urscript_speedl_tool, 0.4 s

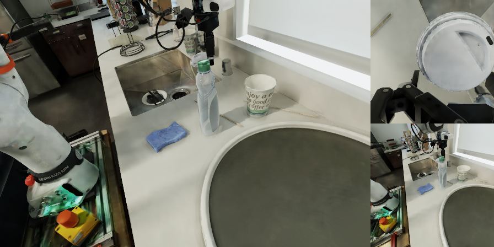R 42 310 672, -2 100 -1, 3 1 100, 86. Camera 415, -12 67 73, 98 18 0

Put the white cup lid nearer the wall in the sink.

speedl(in_tool([0.070, 0.075, 0.107, -0.01, 0.00, -0.23]), a=5)
rq_move(81)
